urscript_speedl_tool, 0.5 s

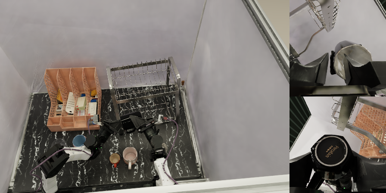R -59 1076 615, -50 -29 82, 3 94 35, 78. L -115 1109 617, 59 -44 68, 1 -83 -55, 33. Camera 1419, 0 82 57, 100 0 0

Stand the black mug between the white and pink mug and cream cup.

speedl(in_tool([0.000, 0.001, 0.000, 0.00, 0.00, 0.00]), a=5) # right
rq_move(147) # right
speedl(in_tool([0.001, 0.000, -0.001, 0.00, 0.00, 0.00]), a=5) # left
rq_move(157) # left
